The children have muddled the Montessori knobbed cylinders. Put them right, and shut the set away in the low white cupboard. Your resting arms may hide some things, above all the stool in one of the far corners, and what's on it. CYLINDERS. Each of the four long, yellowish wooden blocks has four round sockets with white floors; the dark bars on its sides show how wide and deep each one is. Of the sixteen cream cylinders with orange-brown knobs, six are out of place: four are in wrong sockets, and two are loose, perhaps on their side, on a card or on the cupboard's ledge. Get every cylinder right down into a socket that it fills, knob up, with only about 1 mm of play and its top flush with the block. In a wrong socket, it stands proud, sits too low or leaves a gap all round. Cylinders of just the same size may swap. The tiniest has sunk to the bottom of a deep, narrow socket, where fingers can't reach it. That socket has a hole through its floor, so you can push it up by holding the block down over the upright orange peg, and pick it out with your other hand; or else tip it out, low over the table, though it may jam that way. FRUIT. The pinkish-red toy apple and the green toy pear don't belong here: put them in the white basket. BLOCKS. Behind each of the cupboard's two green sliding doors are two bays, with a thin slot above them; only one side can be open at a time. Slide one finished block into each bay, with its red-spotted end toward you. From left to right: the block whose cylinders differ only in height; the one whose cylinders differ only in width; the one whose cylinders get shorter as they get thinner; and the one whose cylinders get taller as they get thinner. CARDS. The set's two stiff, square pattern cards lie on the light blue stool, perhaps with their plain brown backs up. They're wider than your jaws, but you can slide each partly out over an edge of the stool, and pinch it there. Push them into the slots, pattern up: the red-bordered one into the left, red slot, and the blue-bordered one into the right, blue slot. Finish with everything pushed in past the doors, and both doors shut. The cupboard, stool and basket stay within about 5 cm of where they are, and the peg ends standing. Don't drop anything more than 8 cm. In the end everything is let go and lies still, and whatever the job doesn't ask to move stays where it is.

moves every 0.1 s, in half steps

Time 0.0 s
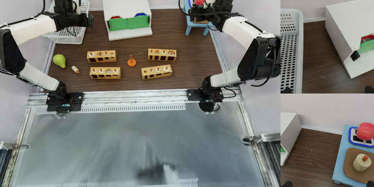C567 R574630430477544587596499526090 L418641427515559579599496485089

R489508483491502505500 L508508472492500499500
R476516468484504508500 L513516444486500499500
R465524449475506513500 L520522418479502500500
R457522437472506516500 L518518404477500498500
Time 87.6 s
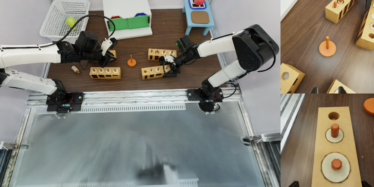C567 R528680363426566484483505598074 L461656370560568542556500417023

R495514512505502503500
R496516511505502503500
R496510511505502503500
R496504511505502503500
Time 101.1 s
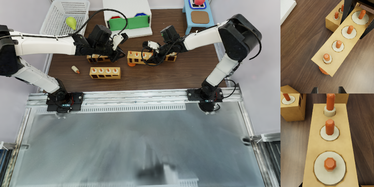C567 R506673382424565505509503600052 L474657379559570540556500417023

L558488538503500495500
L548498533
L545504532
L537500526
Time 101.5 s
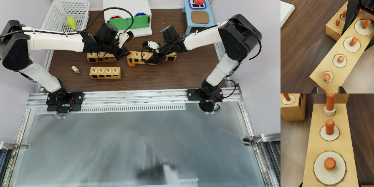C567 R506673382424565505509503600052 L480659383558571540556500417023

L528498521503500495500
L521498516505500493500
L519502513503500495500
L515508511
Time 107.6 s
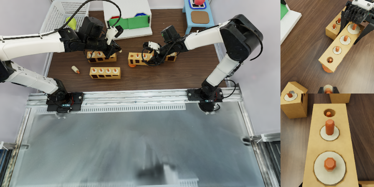C567 R507673381426567503509506599052 L469643376562566542556500417009

R489420512507500505490 L441492461497500505492
R487406513508500506490 L452502467495500507492
R489398512508500506490 L468500477
R491396511508500506490 L488504492
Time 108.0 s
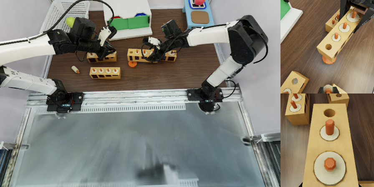C567 R507665381426567503509506599052 L463641372562566542556500417009

R494394508507500505490 L495512497497500505492
R516404492507502505490 L496510498
R541414474505502503490 L499508498
R556432461505504503490 L499506498
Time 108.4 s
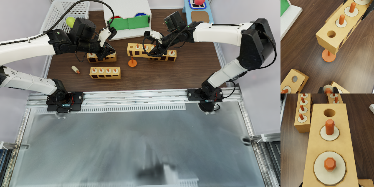C567 R509652380424565505510504599052 L462642371561568541556500417009

R567464452 L500504500
R577502449499504498490
R582528445496504495490
R566550455
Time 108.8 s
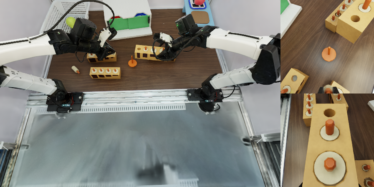C567 R520652372425565507513503599052 L462643371560568541556500417009

R545562467
R530574477
R514554491
R507546496508498509490
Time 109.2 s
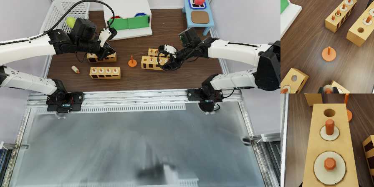C567 R527665366428569505514508599052 L462643371560568541556500417009

R501538502512498514490
R503546500512498514490
R501534502509498511490
R494524508509498511490
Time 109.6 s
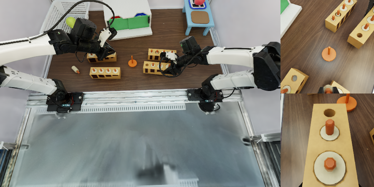C567 R530675364427569506515507599052 L462643371560568541556500417009

R489516512510496512490
R491520511509496511490
R492518506506496508490
R491512508506496508490
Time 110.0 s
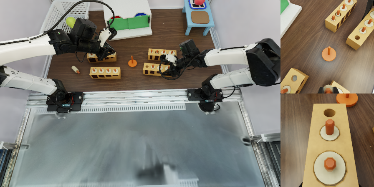C567 R530679364427568507515506599052 L462643371560568541556500417009

R489506509508496509490
R491508508508496509490
R493510504506496508490
R493510504505498506490
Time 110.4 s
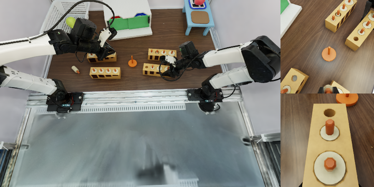C567 R529681365425566507514505599052 L462643371560568541556500417009

R494512502504498505490
R497510503
R498508501
R500506500
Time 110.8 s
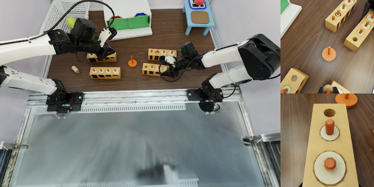C567 R528682366424565508514503599052 L462643371560568541556500417009

R500506497
R500506497
R500506497
R500506497
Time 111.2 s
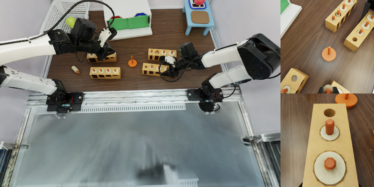C567 R528682366424564508513503599052 L462643371560568541556500417009

R502504496
R503504497
R505504496
R505504496
R503504497
R503504497
R503504497
R503504497
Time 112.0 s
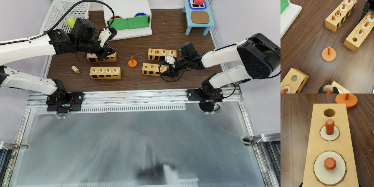C567 R528682366424564508513503599052 L462643371560568541556500417009

R502504496
R502502496
R503504497
R503502497
R503504497
R502504496
R503502497
R503502497
R503502497
R503502497
R503502497
R503502497499500498520 L495510509498488501492
R502502499499500498520 L490518522497478503492
R502502499499500498520 L481532537495464504492
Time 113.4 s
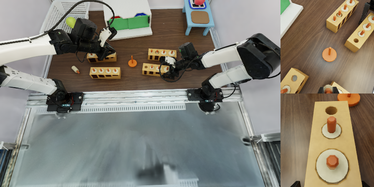C567 R529683365424565507512504599070 L463643372560568542558499418009

R498498504 L473544552494452505492
R496466508 L468548555497446505492
R496436508 L464550556497442505492
R495426509505502503500 L465540548498450504492
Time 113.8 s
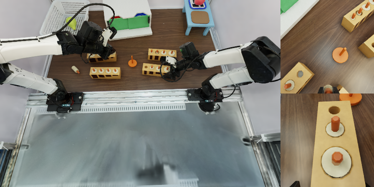C567 R529679364424565506512505599071 L461649378548571551574498433009

R492412515505502503500 L463538552501448504492
R495418509 L460540555503446503492
R498444504 L455546561505440503492
R498462504 L452550564507438502492
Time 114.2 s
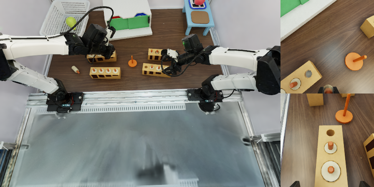C567 R528669365423563508512503599071 L458654383538572559585499447009

R500486503 L456536550507450502492
R500494506 L460528546508452501492
R495488509 L461524541510456499492
R493484514 L462526539508458501492
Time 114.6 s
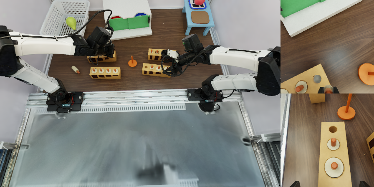C567 R529669364425565506513505599071 L455659390525570567594499466009

R493484514 L465522532507466502492
R492486512 L467522525507472502492
R496494508 L469520519507480505492
R498500504 L472522516507482505492
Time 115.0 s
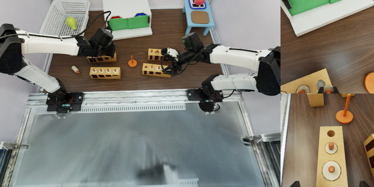C567 R529667365424564507512504599071 L454662392520569570597498475009

R498500504 L472526513505484506492
R498498504 L473528512504486507492
R498498504 L472526510502486506492
R498498504 L474520509502488506492
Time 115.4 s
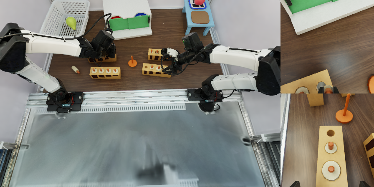C567 R529667365424565507513504599071 L454665393518569571597498477009

R498498504 L472514508502488506492
L472510508504490507492
L472510508504490507492
L471510506504490507492
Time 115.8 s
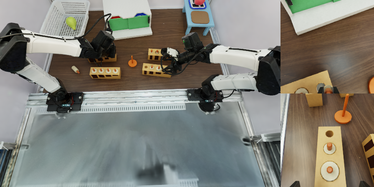C567 R528667366424564508513503599071 L454665394518568571597498478009

L471512506502490509492
L475510505501492507492
L484504503501494504492
L492504499
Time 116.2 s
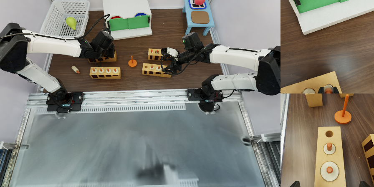C567 R528667366424564508513503599071 L451666395514567573598500481009

L495504497
L497504497
L500504497
L500504497
L500504497
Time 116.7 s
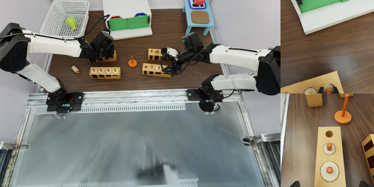C567 R528667366424564508513503599071 L451666395513567573598501482009

hold
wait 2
L504506499
L507512499
L509514498
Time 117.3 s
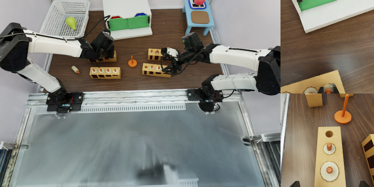C567 R528667366424564508513503599071 L450667394511568572598502482009

L509514498
L511512501
L511508504503500495492
L512502505505500493492
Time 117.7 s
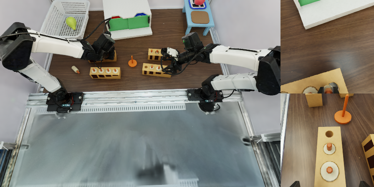C567 R528667366424564508513503599071 L450670394510569571598503483009

L511498504503502495492
L508498501
L508498501
L510498499
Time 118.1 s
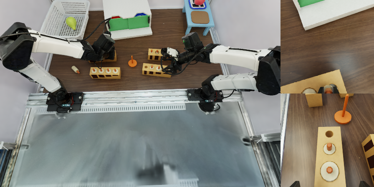C567 R528667366424564508513503599071 L450670394511568572598502483009

L507498499
L507498499
L504498499
L504500499
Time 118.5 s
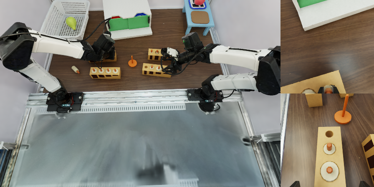C567 R528667366424564508513503599071 L450670395512568573599502483009

L504500499
L504498499
L504500499
hold
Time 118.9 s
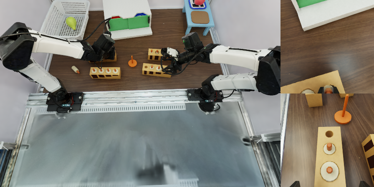C567 R528667366424564508513503599071 L451670395512568573598501483009

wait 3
L502494499
L503488497
L504494499
L503500497
hold
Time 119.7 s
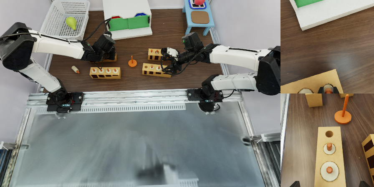C567 R528667366424564508513503599071 L451670394513568572598501482009

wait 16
L500496503
hold
hold
hold
hold
hold
hold
hold
L501502502
L500506503
L500510503
L501512502
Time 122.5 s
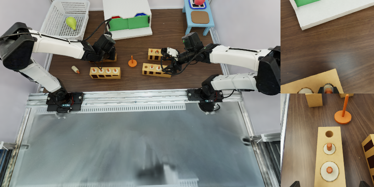C567 R528667366424564508513503599072 L451670394513568572598501482009

L501518502
L500522500
L500520500
L499516498
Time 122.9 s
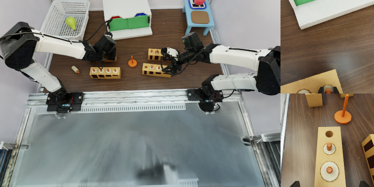C567 R528667366424564508513503599072 L452672394512568572598502482009

L499514498
L499512498
L497512497
L499512498
L497512497
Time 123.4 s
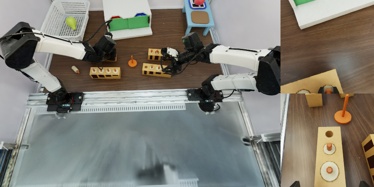C567 R528667366424564508513503599072 L452672394513568572598501482009

L499510498
L497506497
L499502498
hold
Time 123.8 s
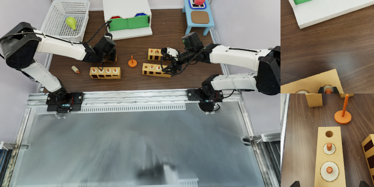C567 R528667366424564508513503599072 L452673394513567573598501482009

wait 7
R497494513494508492500 L499502498498500501516
R495488528487514485500 L499502498498500501516
R492482546482526476500 L499478498498500501515
R494482558479534468500 L499452498
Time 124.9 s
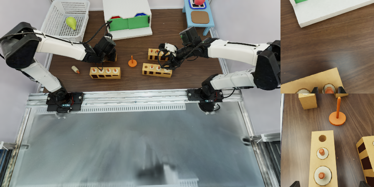C567 R526664371428569509519507598072 L451674394512569572598502482023

R498494557475540464482 L500432500
R502502556474544459482 L508410506503500495500
R507512555474546457462 L509424505505500493500
R508514553476546455474 L505452503
